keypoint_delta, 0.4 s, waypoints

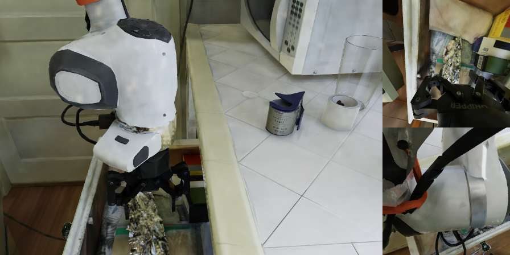R -78 448 391, -5 100 -1, 97 5 25, 82. Camera 319, 0 55 83, 100 0 0

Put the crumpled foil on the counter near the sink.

R491490504498499503498501501
